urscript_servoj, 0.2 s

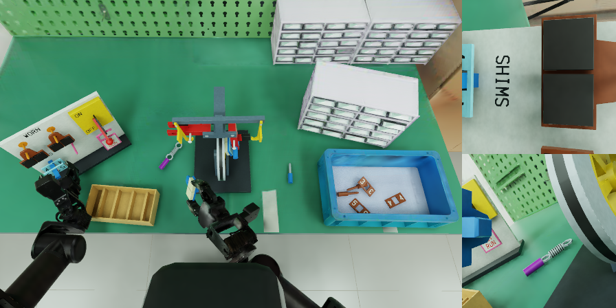R joints 1 -17 51 -115 -128 -25 -17, 407 101 158, 72 64 -27, -52 23 -82, 70. L joints -3 52 -38 -73 65 -28 42, 493 570 86, 78 60 -19, 61 -79 0, 79. Camera 138 -19 990, 43 1 -90, 2 -100 0
servoj([0.0198, -0.2894, 0.8909, -2.0050, -2.2314, -0.4320, -0.2966]) # right
rq_move(87) # right
servoj([-0.0602, 0.9138, -0.6556, -1.2752, 1.1363, -0.4896, 0.7340]) # left
rq_move(64) # left

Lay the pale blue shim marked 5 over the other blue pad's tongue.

rq_move(184) # right
rq_move(160) # left
